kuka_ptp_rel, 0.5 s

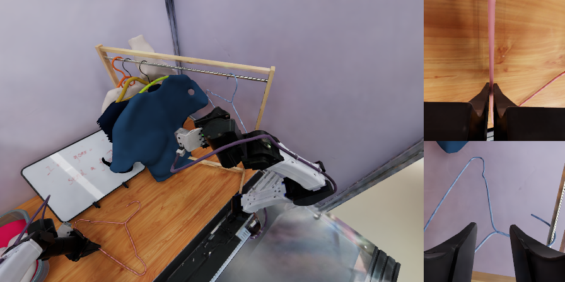R joints 41 51 85 -56 63 -71, 212 -348 467, 90 -40 -17, 16 -5 99, 40. L joints -4 115 75 -47 18 -21, 334 219 23, 3 -31 -95, 29 -91 31, 3. Camera -69 -51 834, 45 -44 -77, -70 -71 0

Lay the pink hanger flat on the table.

R: PTP_REL {A1 0.12, A2 -0.25, A3 0.09, A4 -0.51, A5 0.43, A6 -0.42}
R: GRIP(40.5)
L: PTP_REL {A1 -0.21, A2 0.10, A3 0.18, A4 -0.27, A5 -0.09, A6 -0.15}
L: GRIP(0.0)
